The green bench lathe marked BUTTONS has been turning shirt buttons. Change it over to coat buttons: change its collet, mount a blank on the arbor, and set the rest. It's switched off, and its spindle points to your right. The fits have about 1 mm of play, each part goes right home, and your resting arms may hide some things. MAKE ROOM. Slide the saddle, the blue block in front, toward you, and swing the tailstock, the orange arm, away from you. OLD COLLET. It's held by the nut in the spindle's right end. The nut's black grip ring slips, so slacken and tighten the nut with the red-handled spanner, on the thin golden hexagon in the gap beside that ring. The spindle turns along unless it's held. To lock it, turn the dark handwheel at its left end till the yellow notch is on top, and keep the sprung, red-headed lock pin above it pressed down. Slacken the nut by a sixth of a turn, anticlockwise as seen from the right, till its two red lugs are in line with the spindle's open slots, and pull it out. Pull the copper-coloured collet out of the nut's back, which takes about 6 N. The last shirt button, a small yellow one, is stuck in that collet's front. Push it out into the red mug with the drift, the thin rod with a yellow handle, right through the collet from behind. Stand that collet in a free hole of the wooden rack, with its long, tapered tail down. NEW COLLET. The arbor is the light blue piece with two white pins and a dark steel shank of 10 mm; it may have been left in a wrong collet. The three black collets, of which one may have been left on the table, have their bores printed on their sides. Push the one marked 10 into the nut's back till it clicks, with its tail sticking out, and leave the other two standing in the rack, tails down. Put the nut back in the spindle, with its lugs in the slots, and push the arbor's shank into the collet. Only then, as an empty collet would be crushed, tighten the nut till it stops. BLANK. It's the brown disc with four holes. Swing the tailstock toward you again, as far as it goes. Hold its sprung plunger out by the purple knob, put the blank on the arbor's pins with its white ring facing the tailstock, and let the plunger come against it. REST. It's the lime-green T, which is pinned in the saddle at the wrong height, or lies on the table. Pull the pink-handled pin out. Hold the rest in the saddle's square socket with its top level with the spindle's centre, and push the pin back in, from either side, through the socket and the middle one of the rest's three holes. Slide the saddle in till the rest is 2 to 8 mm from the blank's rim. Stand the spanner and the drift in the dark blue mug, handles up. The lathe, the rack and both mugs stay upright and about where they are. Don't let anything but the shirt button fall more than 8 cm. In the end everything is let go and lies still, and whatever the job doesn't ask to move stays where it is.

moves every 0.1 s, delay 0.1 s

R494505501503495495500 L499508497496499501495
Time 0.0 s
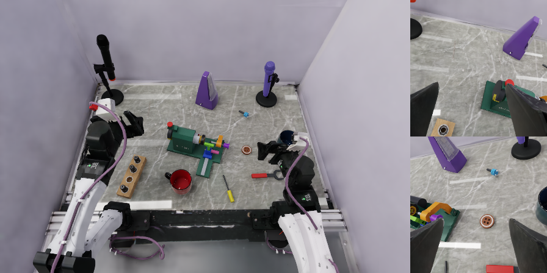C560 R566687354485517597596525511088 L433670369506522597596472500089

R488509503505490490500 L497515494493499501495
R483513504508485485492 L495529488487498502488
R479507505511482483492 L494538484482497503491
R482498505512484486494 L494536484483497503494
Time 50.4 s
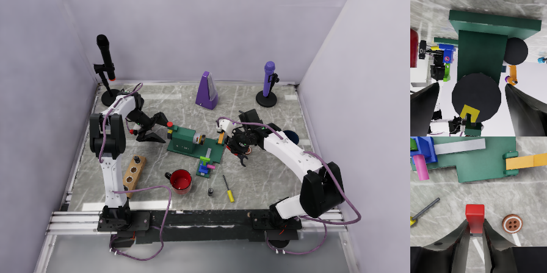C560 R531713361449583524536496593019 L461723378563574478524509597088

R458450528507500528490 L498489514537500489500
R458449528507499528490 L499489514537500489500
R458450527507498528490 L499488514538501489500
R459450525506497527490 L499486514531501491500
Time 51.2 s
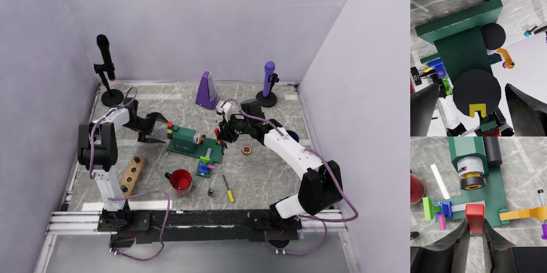C560 R515698370423558528539507592019 L461723381570571508523467591088

R466445519507492524490 L517487498508501496500
R467445517507492523490 L515486499508501496500
R468444516507491523490 L510486501508500496500
R470445515507491523490 L504488501507500496500
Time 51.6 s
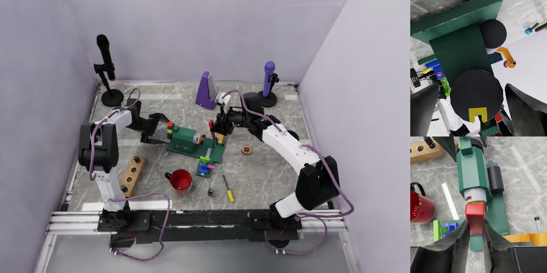C560 R508690373414544527536513593019 L465723381571570509523465591088

R472447513507491522490 L502488501507500497500
R477454511507492518490 L502488501507500497500
R481458509508493515490 L502488501507500497500
R484461508508493513490 L502488501506500497500
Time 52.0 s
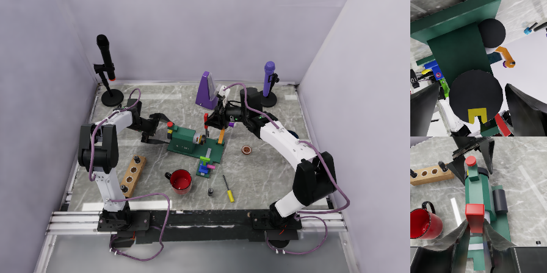C560 R503683376408532524531518594019 L465722381571570511523463590088

R487466507508494510490 L501491502504501497500
R489469506508494509490 L501497501
R491478504508495507490
R491483503507495507490 L500503499
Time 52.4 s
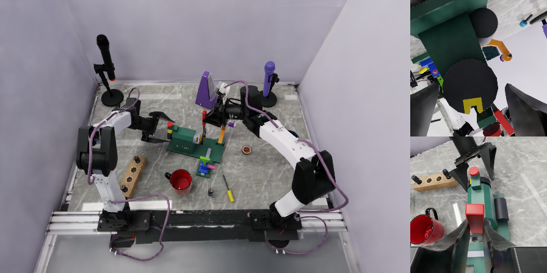C560 R501680377407528523528518594019 L466719381573567514522458588088

R492488503507496506490 L499503499
R493490502506496505490 L499503499
R494495501505496505490 L500504499
R494497501504496504490 L500504499
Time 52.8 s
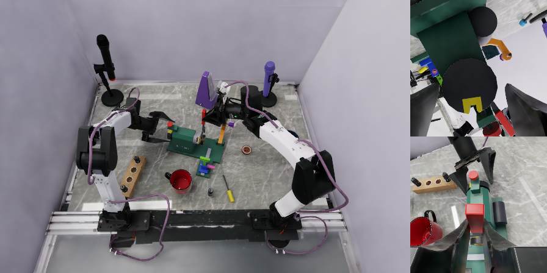C560 R501680377406525523528516595019 L466719381573567514522458588088

R494499501504496504490 L500503499
R494499501504496504490 L499503499
R494498501505496504490 L500503499
R494496502504496504490 L500503500
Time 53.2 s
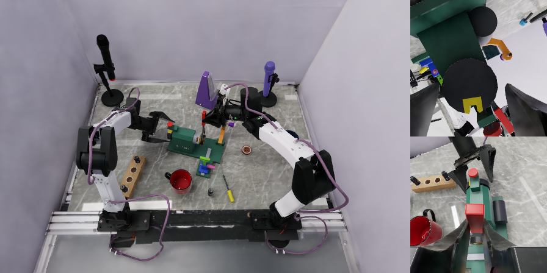C560 R501682377406525523528517595019 L466719381573567514522458588088

R494492502505496504490 L500503499
R494491502505496504490
R494490502505496504490
R494490502505496504490
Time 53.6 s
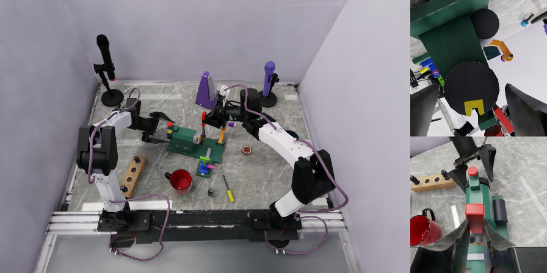C560 R501683377406525523528516595019 L466720381573567513522459588088

R494492502504497504490
R496492501503497503490
R497493500502498502490
R498495500
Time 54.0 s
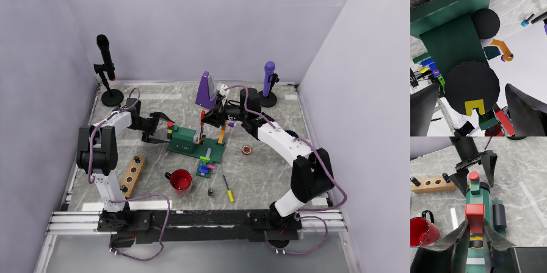C560 R499681377405522521525514596019 L466720381573567513522459588088

R499496501
R500497501
R500497501
R500497501
R500497501
R500497501
R500498501
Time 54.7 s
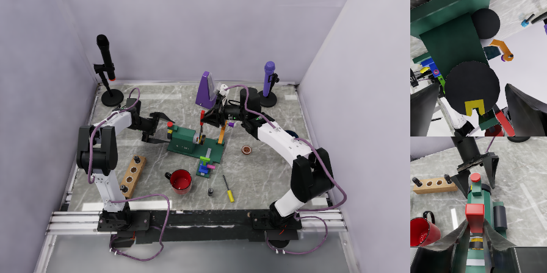C560 R499681377404521520523514596019 L466720381573567513522459588088

hold
hold
hold
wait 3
L500499501500499500481
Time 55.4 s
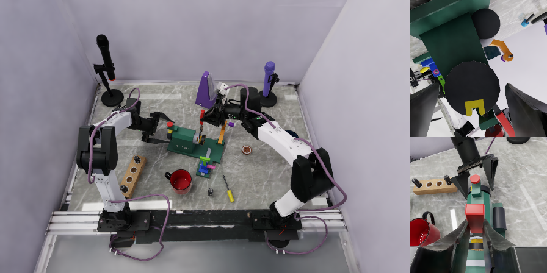C560 R499680378404521520523513596019 L466720381573567513522459588088

L500499501500499500481
L500499501500499500487
hold
hold
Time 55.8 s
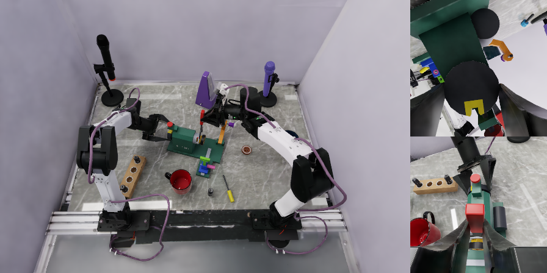C560 R499680377404521520523514596019 L466720381573567513522459588070

hold
L500500500500500500484
L500500500501500500484
L499500499500500501487
L499500499500500501487
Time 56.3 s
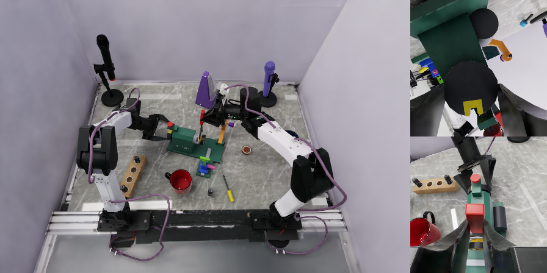C560 R499680377404521520523514596019 L466720381573567513522459588067

L499500499500500501487
L499501499494500502490
L499501498488500504490
L499501498483500505490
L499501498480500506490
L499501497478500506490
L498501498478500506490
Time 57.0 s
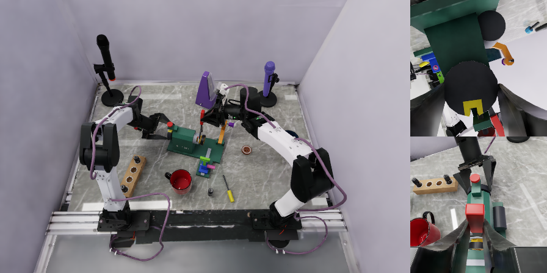C560 R499680378404521520524514596019 L466720381571571504523472593067

L498501498484500504490
L498501499490500503490
L499501499495500502490
L499501500497500501490
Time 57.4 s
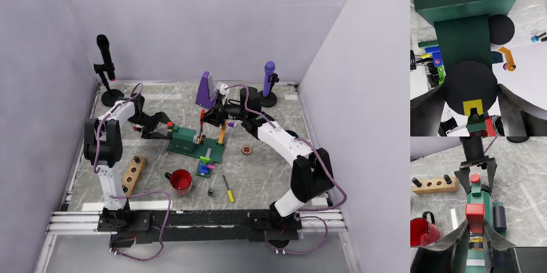C560 R499680378404521521524514596019 L466720380568573494524486596067

L499500500497500501490
L499501500497500501490
hold
hold
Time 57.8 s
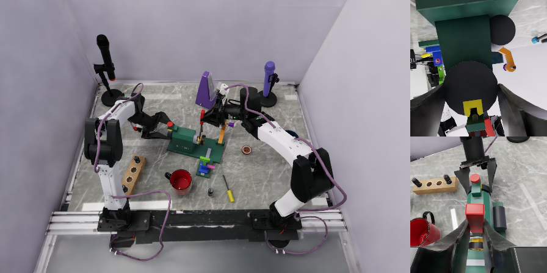C560 R499680378404521521524514596019 L466720380568573493524488596067

hold
hold
hold
L500501500500501500520
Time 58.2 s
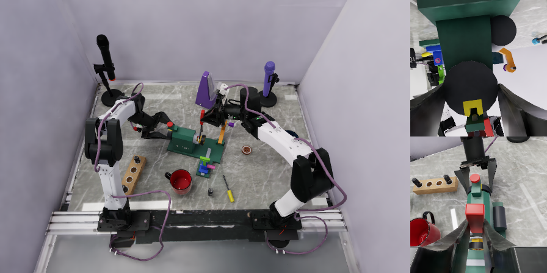C560 R499680378404521521524514596019 L466720380568573492524489597067

L500501500500501500520
L493501502501501500518
L487502504
L483502506503500499500
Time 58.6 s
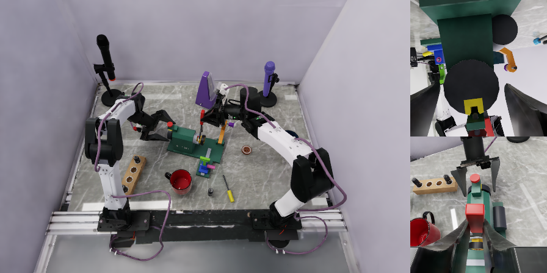C560 R499680378404521521524514596019 L466719380567573491525489596086

L480502507503499499500
L484501505503499499500
L489501504
L494491502
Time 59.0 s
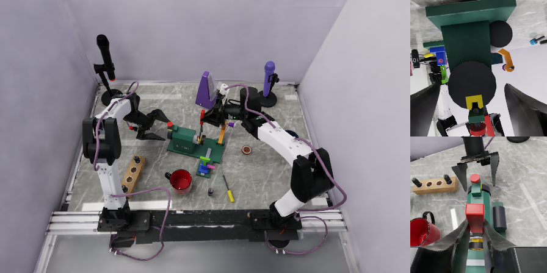C560 R499680378404521521524514596019 L461720381568573492524488596086

L495482500
L495463497502499502494
L494447492503499503494
L493437482505498508478
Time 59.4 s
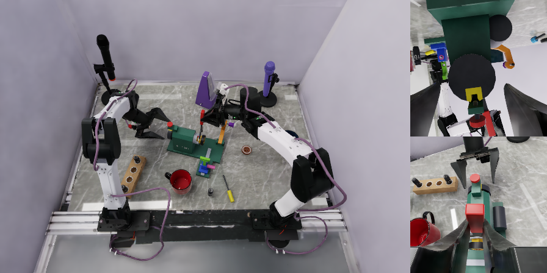C560 R499680378404521521524514596019 L460716381567574491525489596083

L493431474507497512482
L493436465508496517466
L493444462507494521477
L498456471506494523462
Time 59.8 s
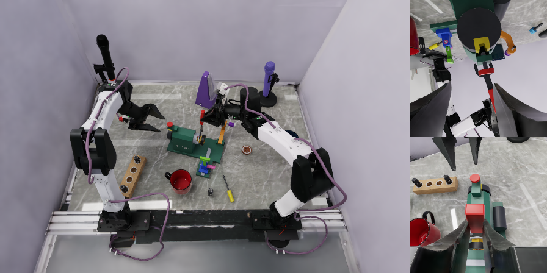C560 R499680378404521521524514596019 L458697375558581499525484596050

L500464481506493524476
L504477500506493525472
L507489512506492525486
L508504521506492523485
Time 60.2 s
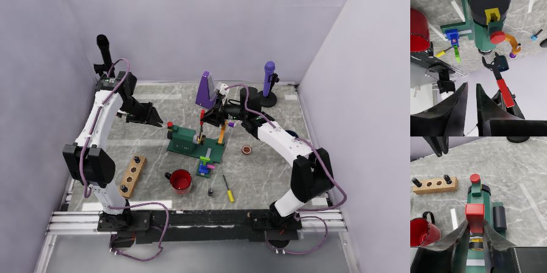C560 R499680378404521521524514596019 L460685369539592506527482595009

L508518527504491519500
L504525528503491516500
L503521529504492512500
L504512527507494509500
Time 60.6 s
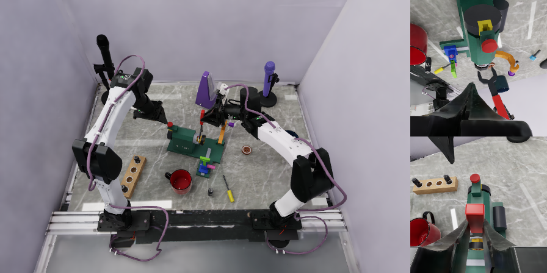C560 R499680378404521521524514596019 L463689373521598507526487596000

L503508522508496505500
L503508518507497503500
L502509515506497502500
L502512512505497501500
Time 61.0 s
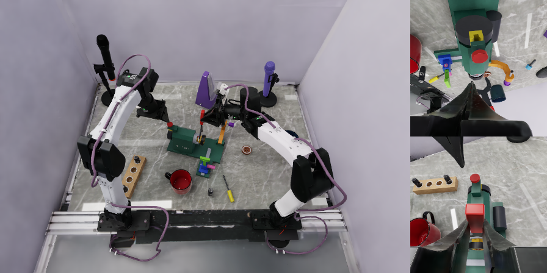C560 R499680378404521521524514596019 L463691377516598510525486596000

L502515510504498501500
L503516509503498501500
L503512509504498501500
L503508509505499500500
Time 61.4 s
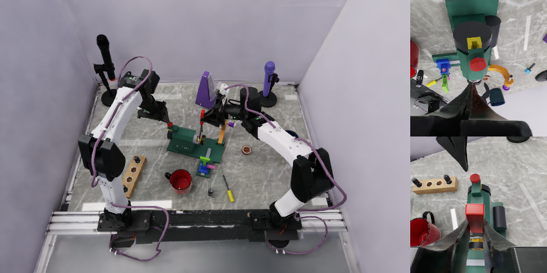C560 R499680378404521521524514596019 L463695378514598511524486596000

L502506508504499500500
L502504507504499500500
L502503506504499500500
L502503506504499500500
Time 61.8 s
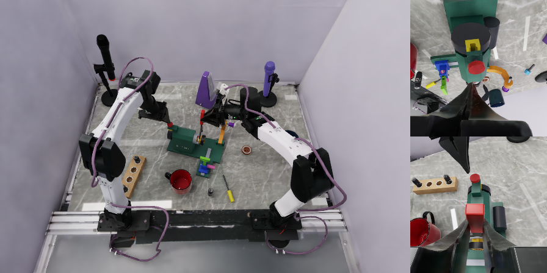C560 R499680378404521521524514596019 L464696378514598511524486596000

L502503506504499500500
L501501505503499500500
L501498504503499500500
L500496502
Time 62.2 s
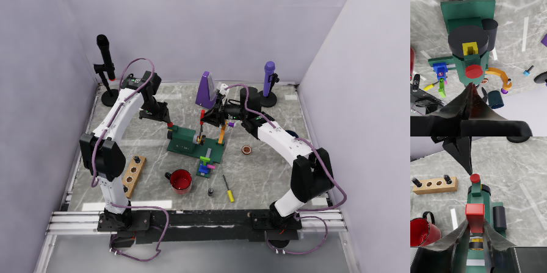C560 R499680378404521521524514596019 L464697379514598513524484596000

L500497500
L500497499
L500497498
L500498498
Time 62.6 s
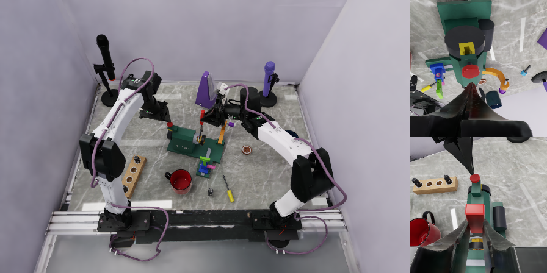C560 R499680378404521521524514596019 L464697380514598514523483596000

hold
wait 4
R500502499 L500505500
R500504499 L501509501
R499505499 L501513501499500501500
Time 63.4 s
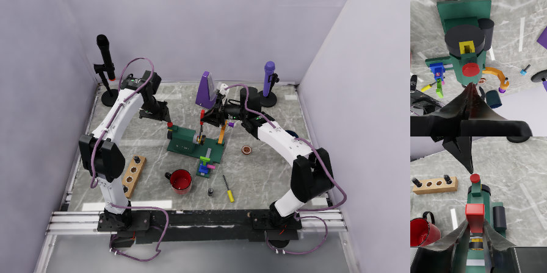C560 R499680378404521521524514596019 L464697380514598514523483596000

R499507499501500500490 L502514503
R499507498 L501512504500500501500
R499508498 L500512504
R499507498 L500508504
